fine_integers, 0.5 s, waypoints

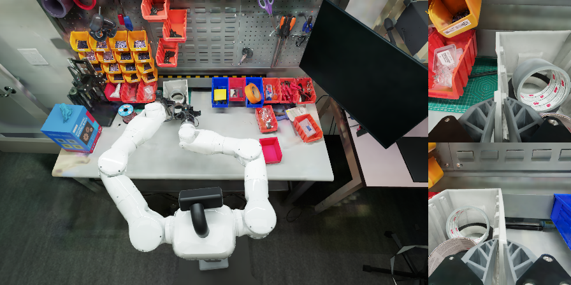R 697 54 158, 96 1 -27, 1 -100 -1, 4. L 749 189 163, 81 -4 -58, -4 -100 0, 4. Camera -153 -39 1189, 50 -3 -87, -10 -100 -2
69669,5444,15776,-24995,-15,-18893,380,74907,18890,16270,27762,-582,14209,438

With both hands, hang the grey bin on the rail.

71971,8799,16040,-25605,1419,-19274,0,78914,21488,16607,27287,-2094,13885,0
